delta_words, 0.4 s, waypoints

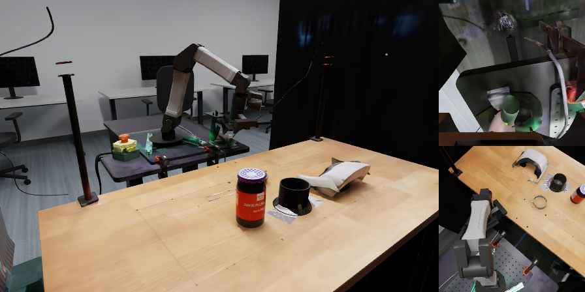R 44 341 1183, -12 97 20, -92 -4 -38, 50. Camera 400, 0 33 95, 100 0 0

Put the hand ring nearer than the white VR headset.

R left 2 down 48 away 4 tipnear 1 ccw 4 tipright 1 open 1
